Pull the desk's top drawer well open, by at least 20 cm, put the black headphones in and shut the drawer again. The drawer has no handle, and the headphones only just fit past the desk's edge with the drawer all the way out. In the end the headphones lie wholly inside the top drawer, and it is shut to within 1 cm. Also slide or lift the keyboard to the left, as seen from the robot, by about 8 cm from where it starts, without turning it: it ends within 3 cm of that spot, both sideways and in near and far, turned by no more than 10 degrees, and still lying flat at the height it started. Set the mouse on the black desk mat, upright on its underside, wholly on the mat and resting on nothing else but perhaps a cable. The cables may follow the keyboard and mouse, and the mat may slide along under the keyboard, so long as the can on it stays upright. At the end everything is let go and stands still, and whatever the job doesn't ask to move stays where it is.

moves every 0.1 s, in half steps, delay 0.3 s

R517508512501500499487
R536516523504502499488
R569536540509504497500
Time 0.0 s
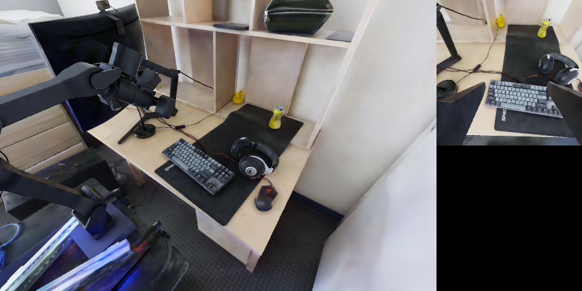C541 R456581392544565562582498443087

R592546550511506495500
R609562545513506493500
R612568536513506490500
R611576521513506490500
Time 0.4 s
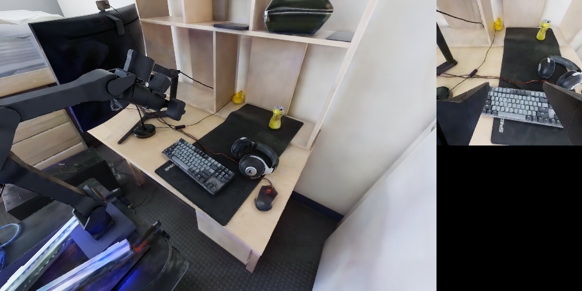C541 R466586398546562564581500442075

R609580509513506490500
R601584492512506489500
R597588482512506489500
R586590468510506487500
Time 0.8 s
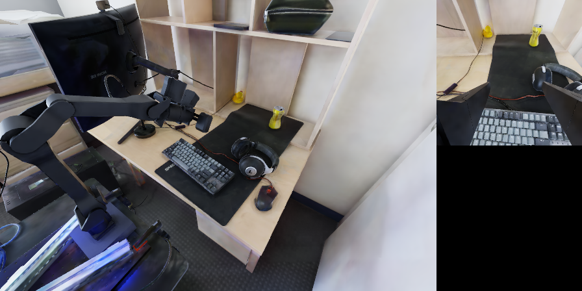C541 R488601404552553567578501438073

R576586461510506487500
R553566463507506490500
R535548472504504493500
R514522486
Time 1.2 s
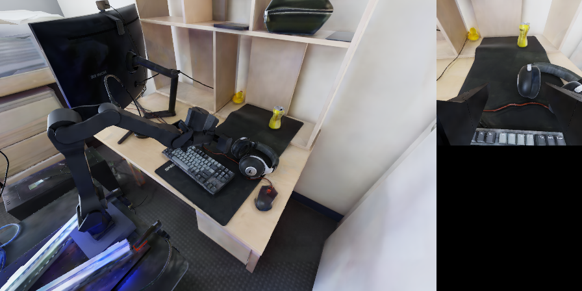C541 R507619400559544568576500435073

R503506494
hold
hold
hold
